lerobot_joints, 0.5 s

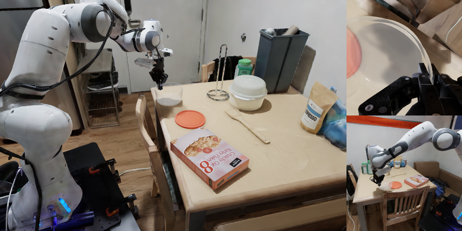R joints 39 41 -7 -84 -2 122 22, 606 371 108, 3 -12 -99, -21 97 -12, 9. Camera 70 -615 688, 44 70 -56, 85 -53 0
{"j1.pos": 39.0, "j2.pos": 41.0, "j3.pos": -7.1, "j4.pos": -83.9, "j5.pos": -2.4, "j6.pos": 122.1, "j7.pos": 22.0, "grip.pos": 10}

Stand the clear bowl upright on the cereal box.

{"j1.pos": 34.4, "j2.pos": 26.9, "j3.pos": -6.4, "j4.pos": -104.2, "j5.pos": -4.6, "j6.pos": 129.9, "j7.pos": 7.2, "grip.pos": 0}
